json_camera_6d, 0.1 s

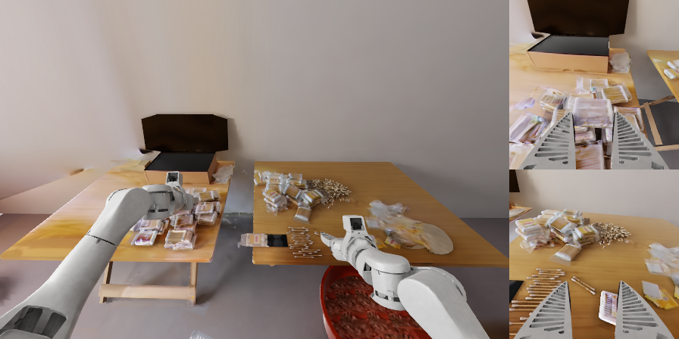R 289 232 729, 9 7 99, 99 -6 -8, 85. L -277 129 845, -9 15 98, 99 -5 10, 69. Base. Camera 634, 0 -87 -50
{"right": {"position": [0.289, 0.232, 0.729], "rotation": [-0.057, -0.996, 0.075, 0.995, -0.063, -0.082], "gripper": 0.085}, "left": {"position": [-0.277, 0.129, 0.845], "rotation": [-0.064, -0.987, 0.145, 0.994, -0.049, 0.102], "gripper": 0.069}, "base": [0.000, 0.000, 0.000]}

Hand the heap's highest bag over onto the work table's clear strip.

{"right": {"position": [0.283, 0.229, 0.731], "rotation": [-0.112, -0.992, 0.056, 0.992, -0.115, -0.048], "gripper": 0.087}, "left": {"position": [-0.266, 0.130, 0.842], "rotation": [-0.001, -0.992, 0.124, 0.998, 0.006, 0.062], "gripper": 0.048}, "base": [0.000, 0.000, 0.000]}
